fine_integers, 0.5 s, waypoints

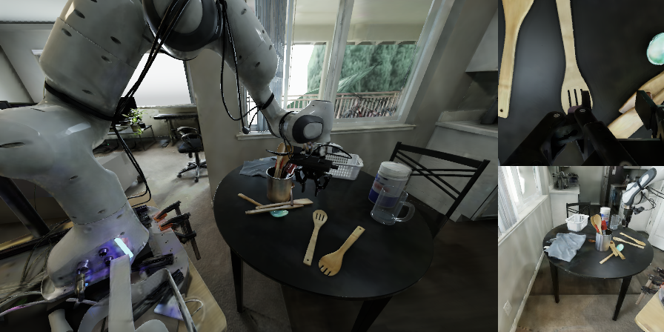R 613 -253 175, -4 -5 -100, -19 98 -5, 48. Camera 72 -497 579, 59 67 -46, 74 -67 -3
61301,-25310,17524,2912,-30864,772,4797

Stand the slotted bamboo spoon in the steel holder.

61324,-30974,5524,4307,-28435,562,4759
